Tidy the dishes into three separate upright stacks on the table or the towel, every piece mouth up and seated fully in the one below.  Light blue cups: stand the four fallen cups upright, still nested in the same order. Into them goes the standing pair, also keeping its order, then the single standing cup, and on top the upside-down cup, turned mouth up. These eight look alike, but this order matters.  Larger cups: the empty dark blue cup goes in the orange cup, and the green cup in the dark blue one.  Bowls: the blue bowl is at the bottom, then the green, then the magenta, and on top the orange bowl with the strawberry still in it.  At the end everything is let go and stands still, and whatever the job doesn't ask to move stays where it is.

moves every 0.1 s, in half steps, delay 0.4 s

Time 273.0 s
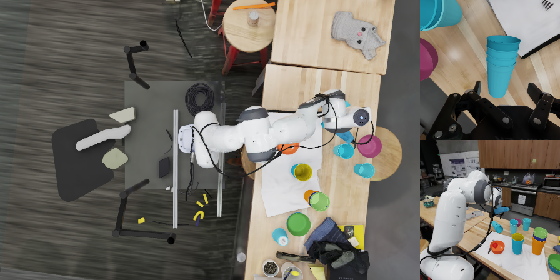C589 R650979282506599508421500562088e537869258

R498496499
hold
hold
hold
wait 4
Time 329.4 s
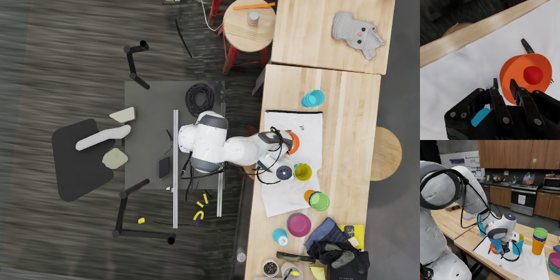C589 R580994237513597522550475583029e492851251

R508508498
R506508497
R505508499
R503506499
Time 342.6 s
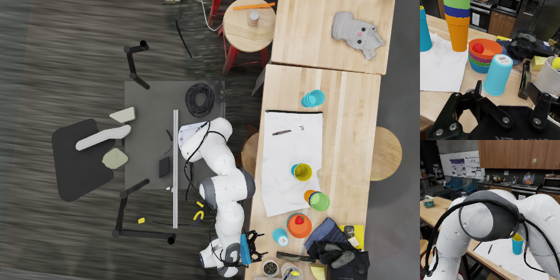C589 R558978126592539507512489401087e508870207

R505512503510506503500
R503510499507506504500
R503510499507506504500
R504508500507504504500
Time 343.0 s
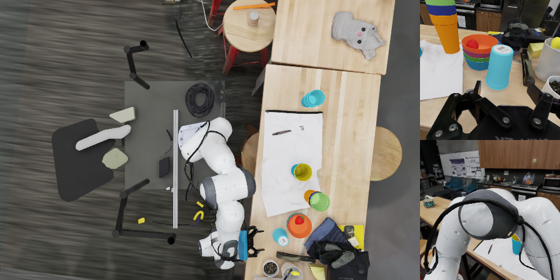C589 R558983128592539500501497400087e509869208

R503508502505502503500
R501504503
R499502502
hold
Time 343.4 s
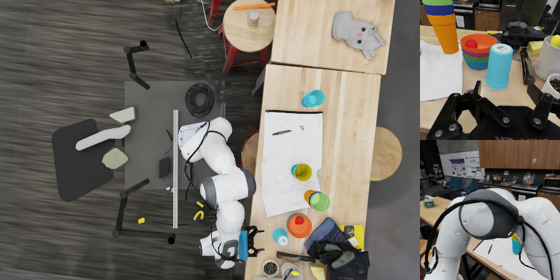C589 R558984128592540499500498400087e509869208

hold
hold
hold
hold
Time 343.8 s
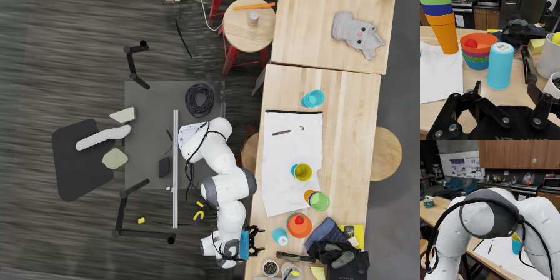C589 R559984128591540499499500400087e510869209

hold
hold
R521514500
R540526498
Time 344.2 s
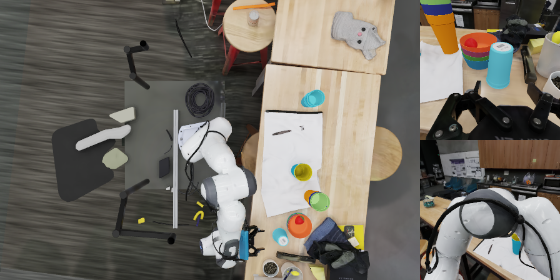C589 R558984128591541499499500400087e510869209

R562544496
R578562497
R585570493
R587572490
R577566487
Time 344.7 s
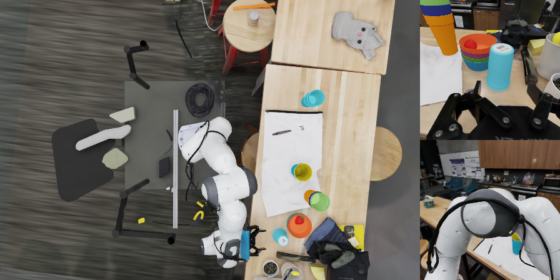C589 R562986128592540498498501400087e512870208

R566558485
R551548483
R541538485
R525526484
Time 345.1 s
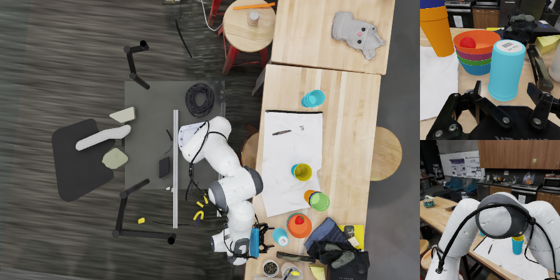C589 R575994130592540499498502400087e518875206

R515518486
R510512487
R507510488
R506508490
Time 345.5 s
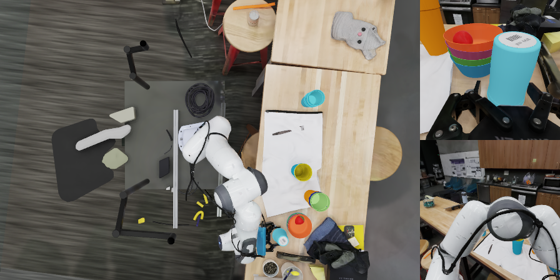C589 R581999129591541499498502400087e522879204

R505508491
R504508493
R503508495
R500504496
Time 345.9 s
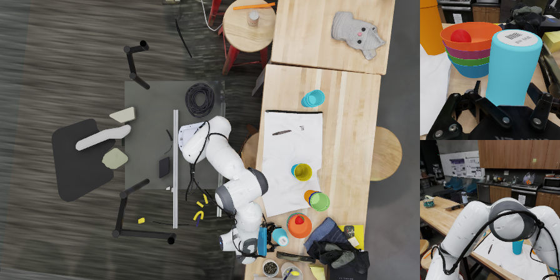C589 R582999129591541499499501400087e522880204

R498500496
R499498497
hold
hold
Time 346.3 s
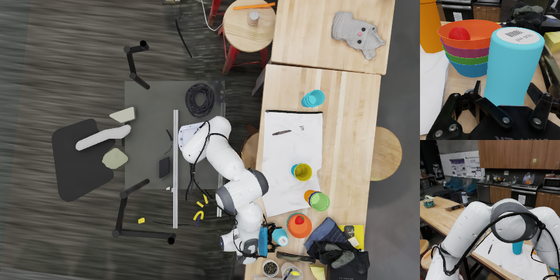C589 R582999128591541499499500400087e523881203

R501498503
hold
hold
hold
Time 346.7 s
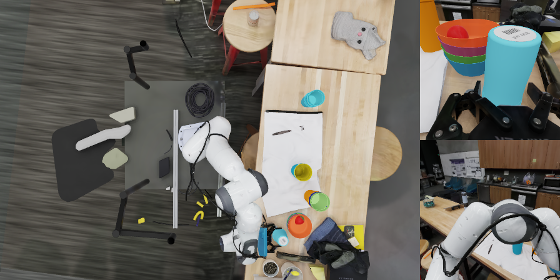C589 R582999127591540499499500400087e522881202

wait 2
R499498502501500498460
R499498502501500498460
R499498502501500498460
R499496502501500498460
R499496502501500498460
R501496503501500498460
R501470503501500498460
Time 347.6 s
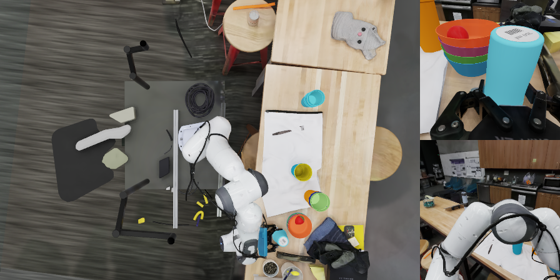C589 R582999127591540499499500400072e522881202

R501446503
R500396504
R497354505
R493322512497492501490
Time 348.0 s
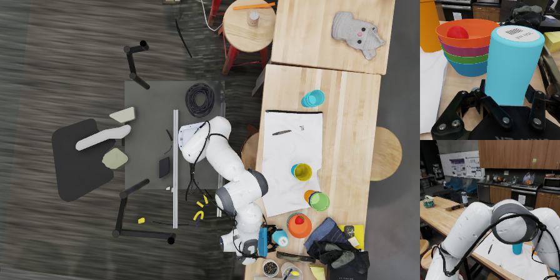C589 R582999127591540499499500400072e522880203

R490308517492486502490
R491310527479474500490
R492320534471462495490
R496342544462452490490
